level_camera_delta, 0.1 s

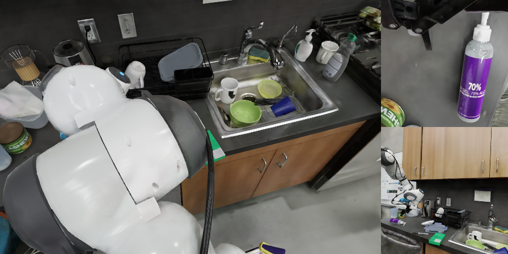R -401 696 449, -63 75 -20, 42 12 -90, 89. Camera 927, 1 79 61, 100 -1 0

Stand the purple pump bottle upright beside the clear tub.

R502511481491505501500
